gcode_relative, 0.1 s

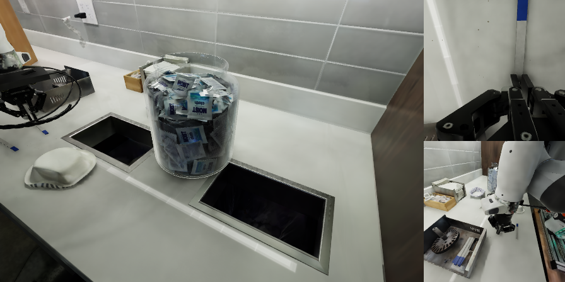R 379 266 14, 0 1 -100, -100 8 0, 9. Camera 224 -541 395, 66 43 -61, 56 -83 3

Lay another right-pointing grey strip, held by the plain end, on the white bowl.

G91 G1 X-0.2 Y-0.2 Z15.4 A-0.1 B0.2 C-2.2 S0.0
